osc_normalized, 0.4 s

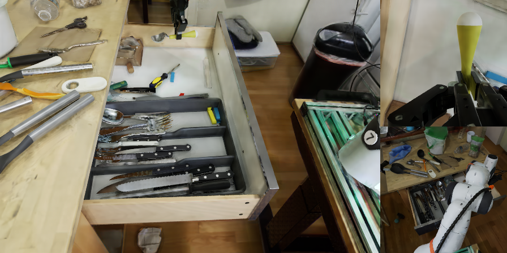R 519 -522 147, 0 0 -100, -33 94 0, 14. Camera 496 359 630, -4 -66 -75, -100 -1 6

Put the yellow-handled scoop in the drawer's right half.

[-0.008, -0.035, -0.393, -0.005, -0.003, -0.009, 1.00]
